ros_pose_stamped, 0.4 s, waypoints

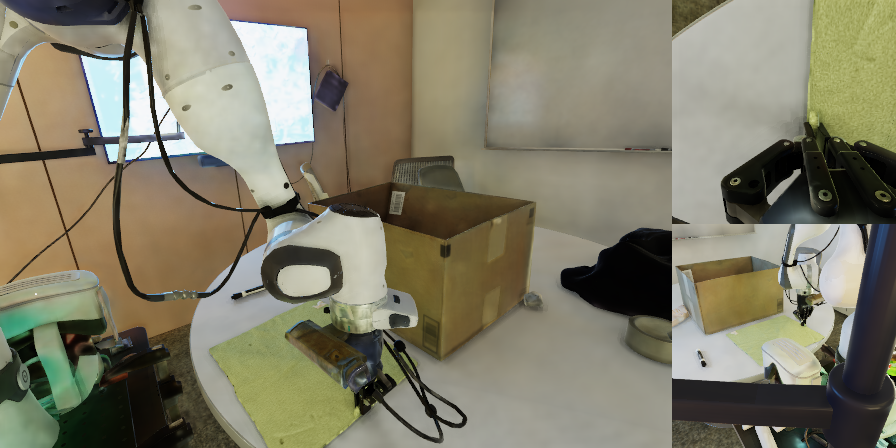R 490 -174 16, 1 0 -100, -15 99 0, 9. Camera 239 -538 477, 49 82 -30, 85 -53 -6
pose: {position: {x: 0.4897, y: -0.1741, z: 0.0156}, orientation: {x: -0.073, y: 0.997, z: -0.001, w: 0.004}}
gripper: {position: 0.0090}

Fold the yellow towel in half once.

pose: {position: {x: 0.4870, y: -0.1699, z: 0.0386}, orientation: {x: -0.073, y: 0.997, z: -0.025, w: -0.004}}
gripper: {position: 0.0000}
